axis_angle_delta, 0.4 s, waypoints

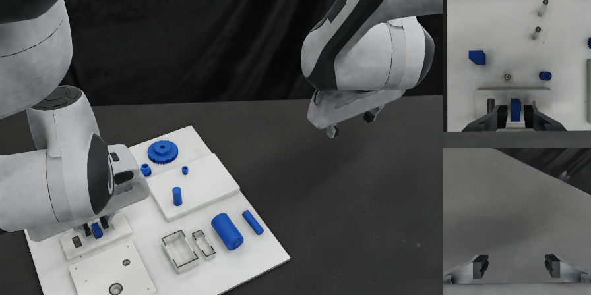R 529 -266 105, 0 0 -100, 39 -92 0, 76. L 388 214 37, 0 0 -100, 39 -92 0, 22. Camera -123 48 706, 71 -7 -70, -10 -99 0

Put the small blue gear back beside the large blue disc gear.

right position: 0.0 0.0 0.0; rotation: 0.17 0.08 0.98 0.6; gripper: 7.8
left position: 0.2 0.0 -0.8; rotation: 0.49 0.86 -0.16 0.4; gripper: 1.7
